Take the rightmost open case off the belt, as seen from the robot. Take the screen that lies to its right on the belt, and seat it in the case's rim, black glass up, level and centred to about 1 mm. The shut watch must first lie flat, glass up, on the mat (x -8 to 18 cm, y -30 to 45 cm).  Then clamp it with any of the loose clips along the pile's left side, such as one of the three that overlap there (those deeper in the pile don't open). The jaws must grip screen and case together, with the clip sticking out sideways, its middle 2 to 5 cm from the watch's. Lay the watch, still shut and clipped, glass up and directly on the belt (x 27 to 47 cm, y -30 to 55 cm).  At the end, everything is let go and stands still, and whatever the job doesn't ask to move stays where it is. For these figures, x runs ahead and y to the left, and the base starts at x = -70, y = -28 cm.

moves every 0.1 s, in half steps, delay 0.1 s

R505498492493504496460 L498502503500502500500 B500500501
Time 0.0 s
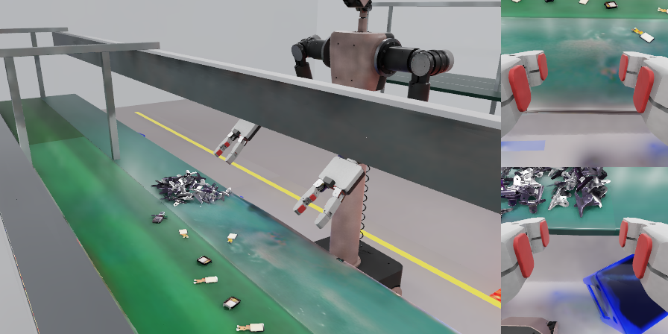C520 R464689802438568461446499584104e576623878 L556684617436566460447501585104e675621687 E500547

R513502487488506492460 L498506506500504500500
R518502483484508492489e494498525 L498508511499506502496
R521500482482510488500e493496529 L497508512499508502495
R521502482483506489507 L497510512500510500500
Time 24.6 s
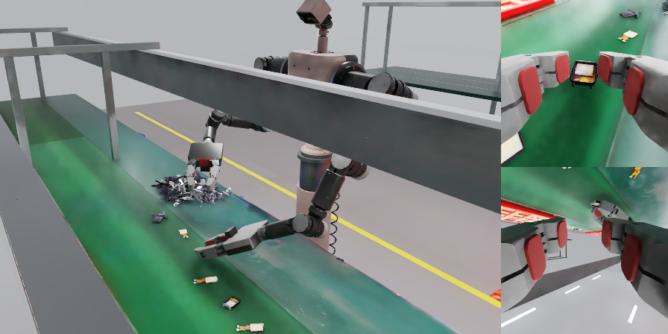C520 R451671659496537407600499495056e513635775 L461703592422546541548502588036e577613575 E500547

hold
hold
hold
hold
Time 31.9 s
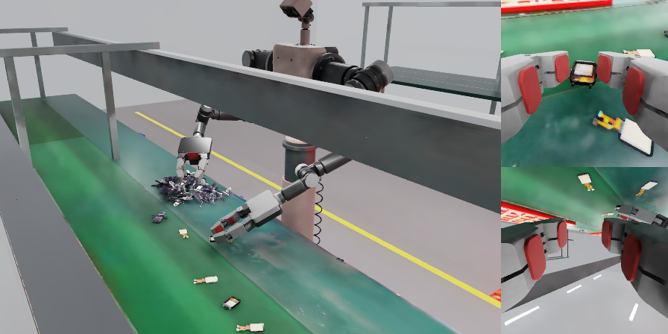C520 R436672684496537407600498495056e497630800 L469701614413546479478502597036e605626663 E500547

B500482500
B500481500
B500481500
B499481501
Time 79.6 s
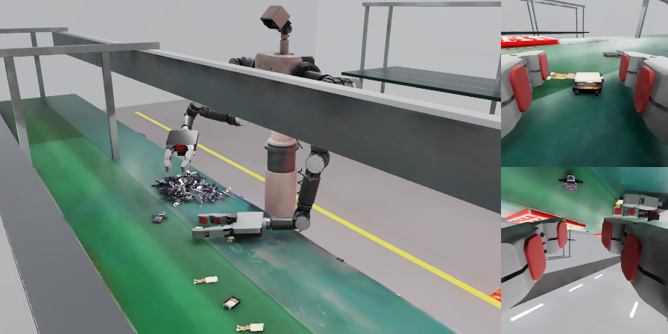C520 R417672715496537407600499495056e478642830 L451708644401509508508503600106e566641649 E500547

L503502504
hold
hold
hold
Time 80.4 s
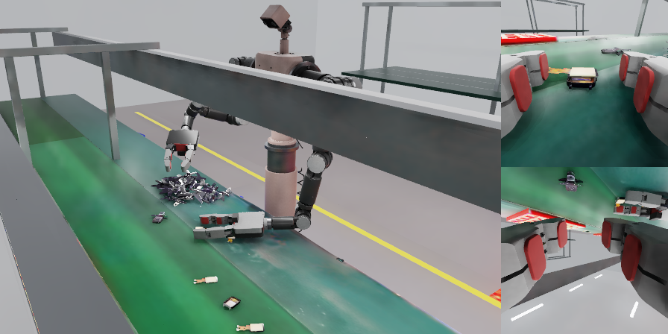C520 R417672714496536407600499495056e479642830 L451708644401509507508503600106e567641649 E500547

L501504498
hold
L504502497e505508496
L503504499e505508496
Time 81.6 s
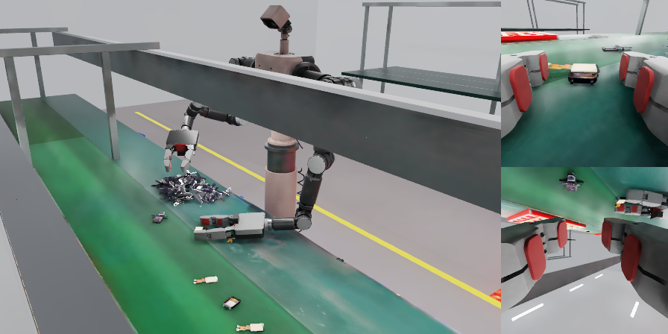C520 R417672715495537407600498494056e479642830 L452709644401509507508503600106e568642648 E500547

L504508500
L503504499
L503504499
L504506500
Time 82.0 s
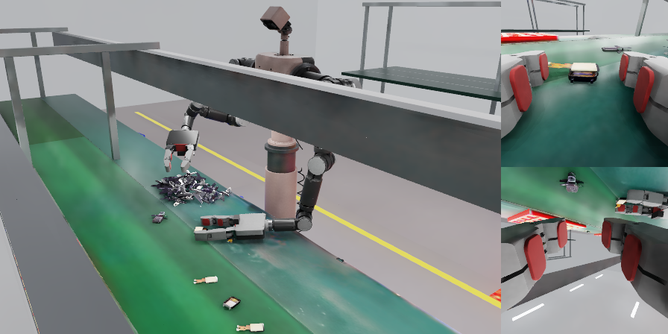C520 R417672715495536407600499494056e479643830 L452710644401509507507503600106e568643648 E500547

L503506499
L503506499
L500500500
hold
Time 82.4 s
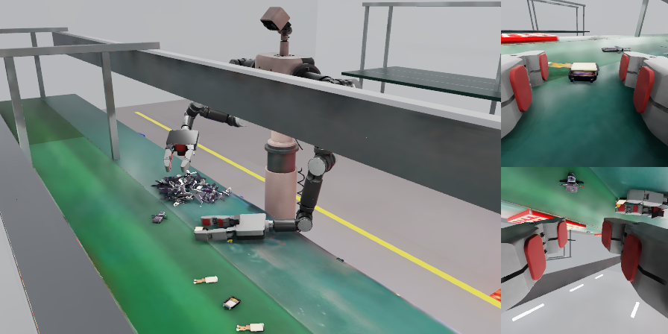C520 R417672715495537407600499494056e478644830 L452710644401508507507503600106e568643648 E500547

L502500501
hold
hold
L500502500500500500460
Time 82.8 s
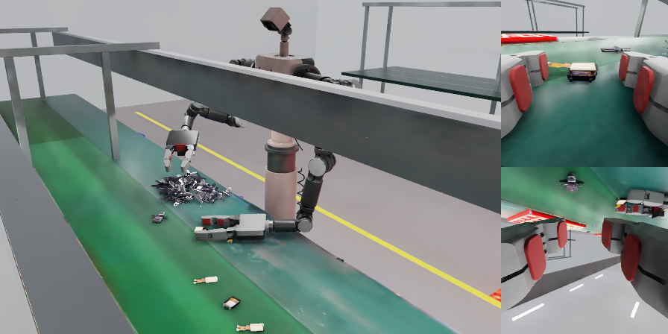C520 R417672715495537407600499495056e478644830 L453710644401508507508503600106e569644648 E500547

L500502500500500500460
L501500498500500500484
L501500498500500500489
L500502500500500500507
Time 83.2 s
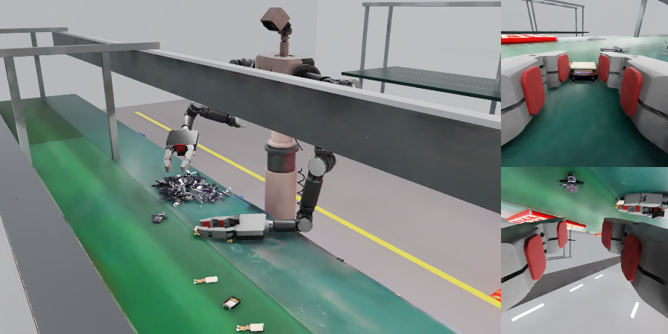C520 R417672715495537407600499495056e478644830 L453710644401508508508503600051e569644648 E500547

hold
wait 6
L501502498500500500486
L501502498500500500486
L500502500500500500508
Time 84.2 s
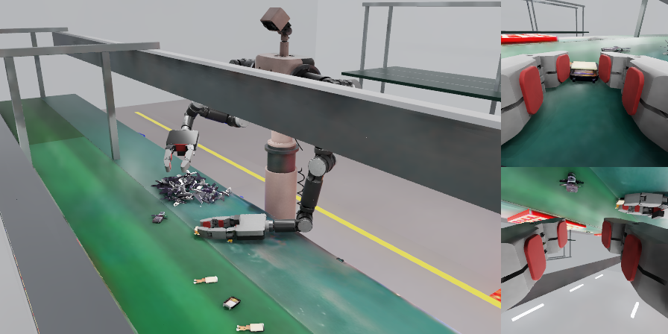C520 R417672715495537407600499495056e478644830 L453710644401508508508503600037e569644648 E500547

hold
hold
hold
hold
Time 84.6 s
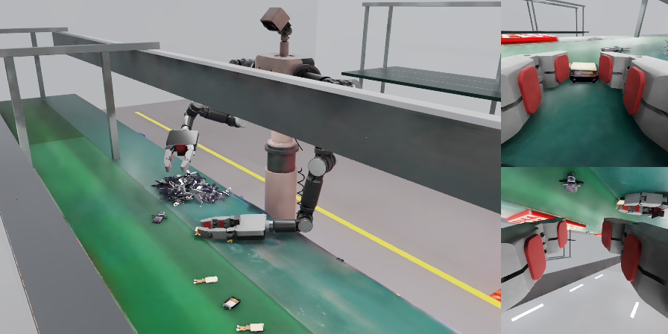C520 R417672715496537407600499495056e478644830 L453710644401508507508503600039e569644648 E500547

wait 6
L503498499500500500520
L501494498500500500520
L498496499500500500506
L496500500
L496500500
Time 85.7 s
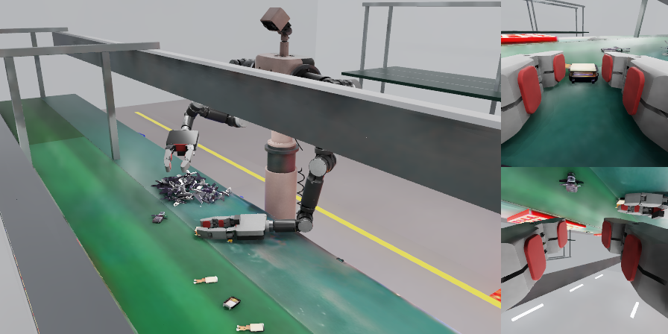C520 R417672715496537407600499495056e478644830 L453710644401508508508502600057e569644647 E500547

L496498500
Le489500508
L496500498e488500510
L496500500e487500511
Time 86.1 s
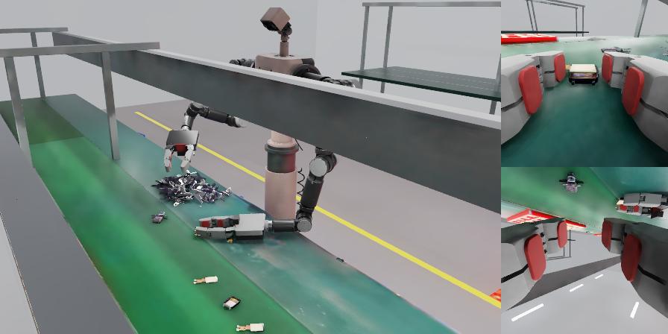C520 R417672715496537407600499495056e478644830 L452710644401508508508503600057e569644647 E500547

L495500497
L496500500
L497502501
L500504500
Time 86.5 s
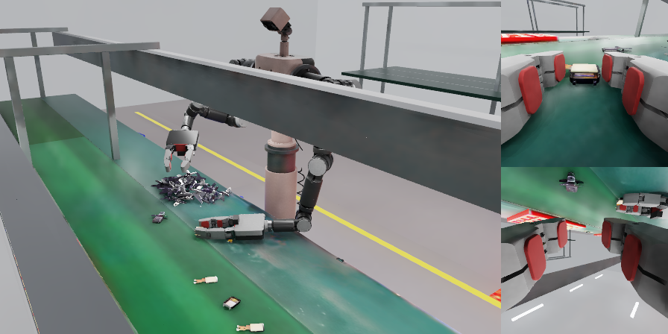C520 R417672715496537407600499495056e478644830 L451710644401508507508503600056e568644649 E500547

hold
hold
hold
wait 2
L500502500500500500482
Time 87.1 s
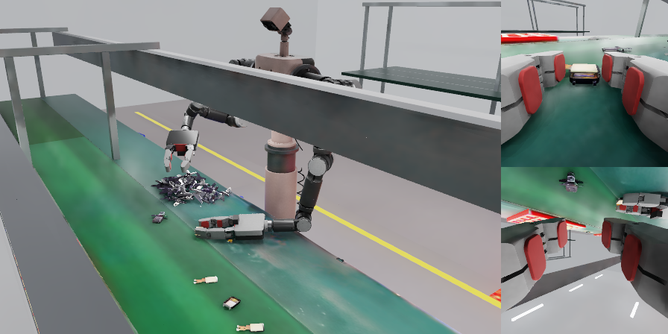C520 R417672714496537407600499495056e478644830 L451710644401508507507502600056e568644649 E500547

L500502500500500500482
L500502500500500500507
hold
hold
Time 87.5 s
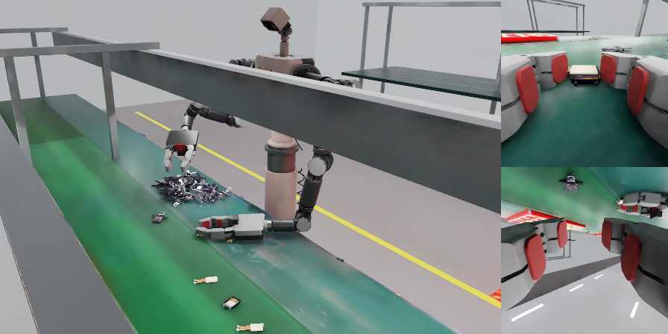C520 R417672714496537407600499495056e478644830 L451710644401508507507503600040e568644649 E500547

L500500500500500500505
hold
hold
hold
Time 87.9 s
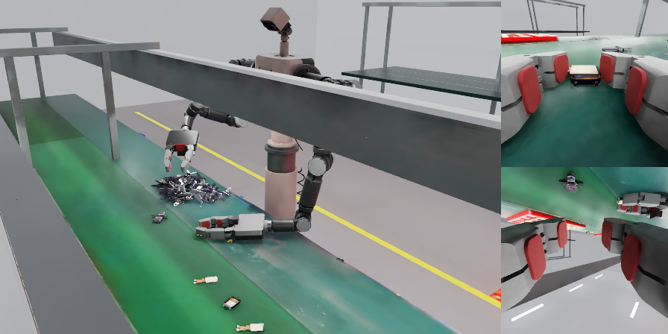C520 R417672714496537407600499495056e478643830 L451710644401508507507503600039e568642649 E500547

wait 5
L500484500
L500466500
L501458498
L500456500
R500506500 L500474500
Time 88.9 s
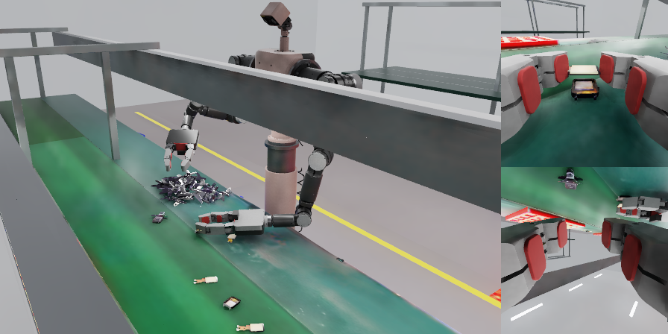C520 R418670714496536407600499495056e478638830 L451702644401508507507503600039e568638649 E500547

R500510500 L500490500
R500516500
R500514500
R499510502
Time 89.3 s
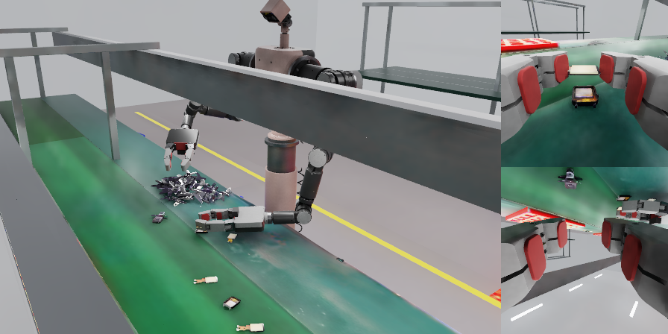C520 R418671714496536407600499495056e478636831 L451701644401508507507503600039e568635649 E500547

R500506500
hold
hold
hold
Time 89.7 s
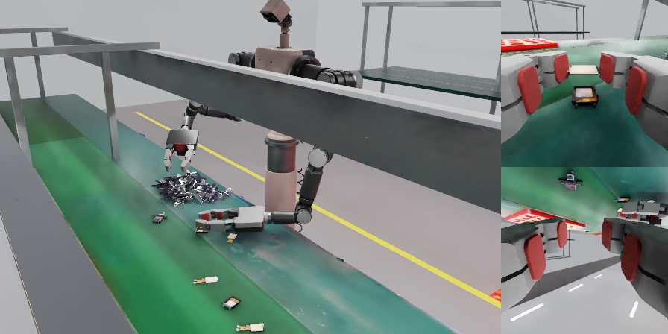C520 R418671714496537407600499495056e478635831 L451701644401508507508503600039e568635649 E500547

hold
L496494503507498499500
L495488504516498500500
L494482508526498498500
L490476510532496499500
L494484506519498499500
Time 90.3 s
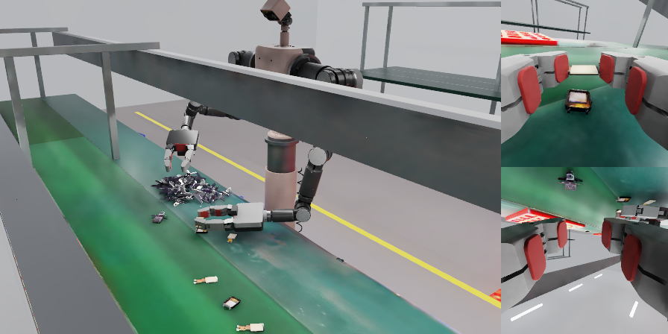C520 R418671714496536407600499495056e478634831 L450698645400507507506484599039e570633649 E500547

R500504500 L494486506520498497500
Re496506500 L490476510532496499500e591516478
R499506502e496510500 L492478511535496498500e595518478
R498508499 L495474509538496500500e558508488
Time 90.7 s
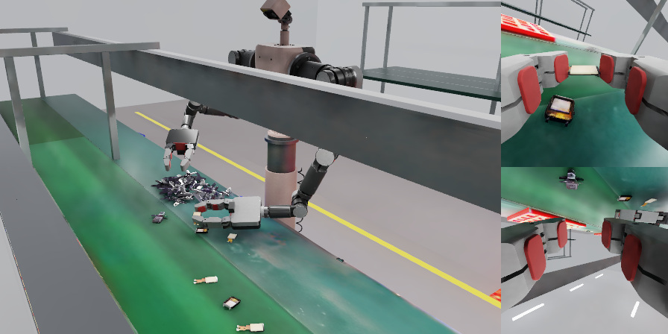C520 R417671714495536407600499495056e479633831 L447695648401508507504464593039e577633647 E500547

R501504498 L494480511537496499500
L492484511535498498500
L490482510535498498500
L490486510535496498500
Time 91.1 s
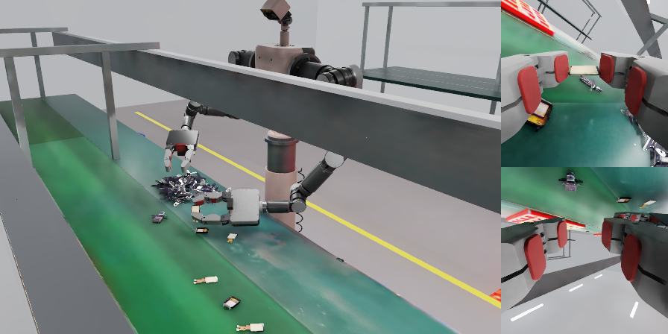C520 R417672714496537407600499495056e478633831 L445690650400507506501439580039e583634646 E500547

L490486510534496500500
L489486512535498498500
L489488512537498499500
L492488511536496501500
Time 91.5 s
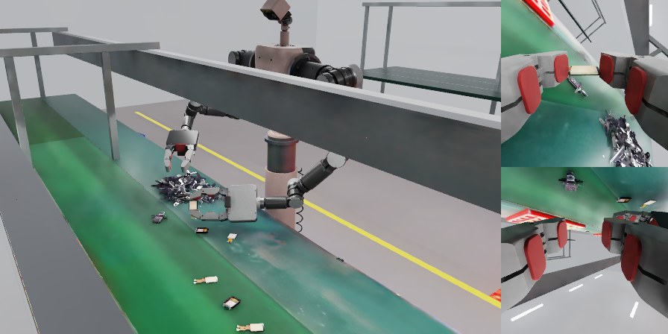C520 R417672714496537407600499495056e478633831 L443687652400506506498420560039e585634646 E500547

L492490511535496498500
L489490512535498498500
R501500498501500498500 L490492510534498500500
R500500496 L490494510535498498500
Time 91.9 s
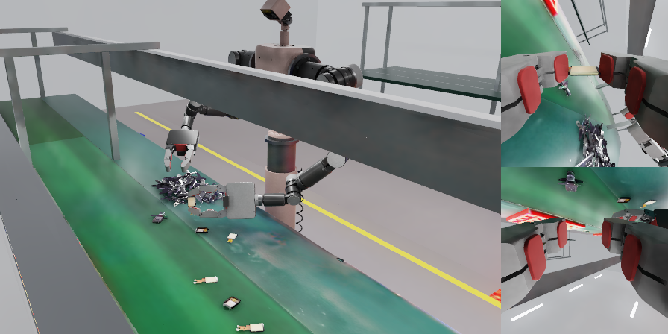C520 R417672714496537407600498495056e478633831 L441686655400506505496407535039e585634646 E500547

R504496484499500497500 L490494510535498498500
R509496475 L489492512534496500500
R506498485 L494496508521498500500
R506496485499498497500 L496496507518500500500
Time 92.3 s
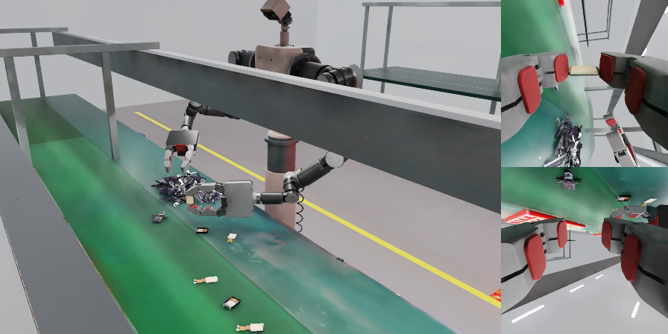C520 R418671711496537407600497495056e478633829 L440684657400506504495401513039e584634647 E500547

R508494477497498496500 L494496508525498500500
R506496480 L492498507521498500500
R507496479499500497500 L493498505522498501500
R509494475498500495500 L493498510528498499500
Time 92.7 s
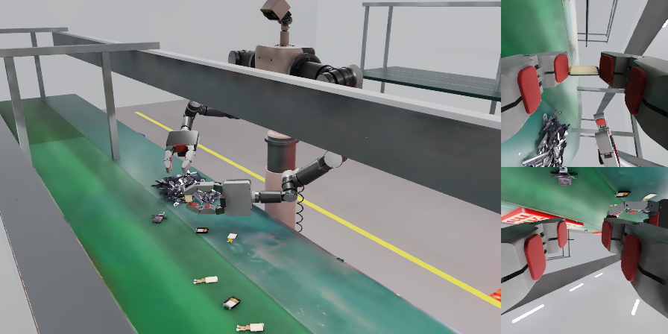C520 R420670707498536407600495496056e478633827 L438684658400505504495400495039e582635647 E500547

R509496480 L494496508522498498500
R506496480 L492496507521498500500
R509494475499500497500 L492498507527498501500
R507496479 L495500509522500501500
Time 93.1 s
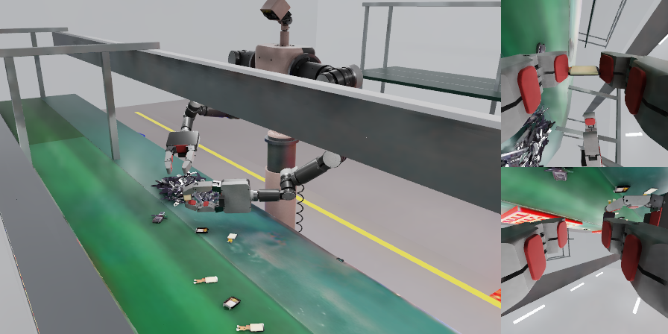C520 R421669702498535406600493496056e478632824 L437683660400505504494403476039e581635648 E500547

R507496479497500496500 L494498508521500500500
R509494475 L491500509528498499500e499504511
R508496481499500497500 L494498506523498499500e500504513
R508496481500498496500e490500502 L494498506521498500500
